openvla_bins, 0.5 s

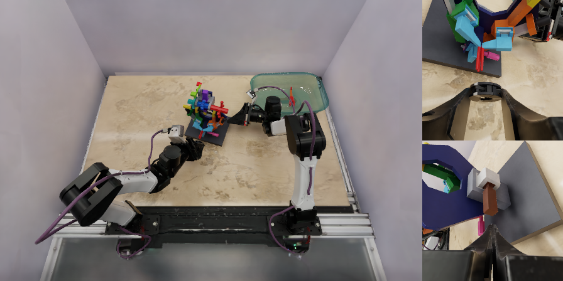R 84 -92 1060, -96 -17 24, 25 -6 97, 0. L -56 17 964, 43 -62 66, 83 -2 -55, 39. Camera 954, 0 -48 -87

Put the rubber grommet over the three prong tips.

128 128 128 128 128 128 0 127 124 134 128 127 128 0
